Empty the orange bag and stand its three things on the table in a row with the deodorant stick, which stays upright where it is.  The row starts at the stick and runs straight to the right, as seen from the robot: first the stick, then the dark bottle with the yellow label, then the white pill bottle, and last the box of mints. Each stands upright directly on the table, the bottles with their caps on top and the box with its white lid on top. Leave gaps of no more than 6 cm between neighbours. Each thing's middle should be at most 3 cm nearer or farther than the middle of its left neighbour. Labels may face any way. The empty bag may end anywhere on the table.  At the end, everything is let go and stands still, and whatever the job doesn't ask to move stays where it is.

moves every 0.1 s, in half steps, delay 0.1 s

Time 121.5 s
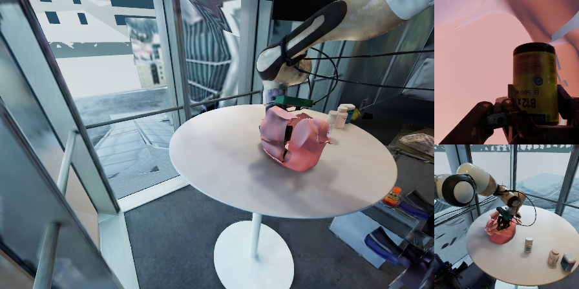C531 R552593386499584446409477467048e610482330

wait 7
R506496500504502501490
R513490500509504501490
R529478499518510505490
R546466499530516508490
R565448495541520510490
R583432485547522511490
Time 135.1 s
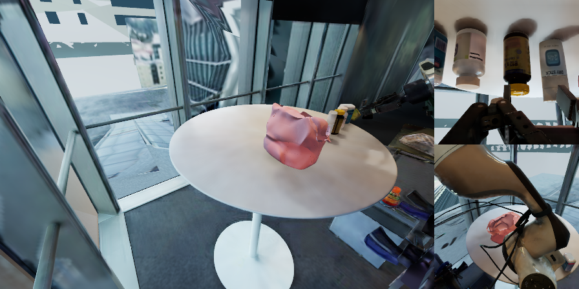C531 R642567417436561547440499420056e649438316

hold
hold
hold
hold
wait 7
done
